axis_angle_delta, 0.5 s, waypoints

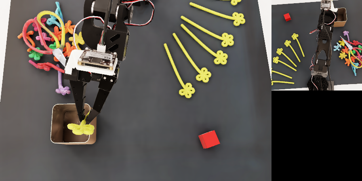R 338 -51 191, 89 -15 -44, -13 -99 8, 3. Camera 385 14 561, -24 -1 -97, -4 100 0

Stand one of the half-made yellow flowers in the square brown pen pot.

position: 1.6 -3.5 -3.3; rotation: -0.30 -0.70 -0.65 7.1; gripper: 0.1
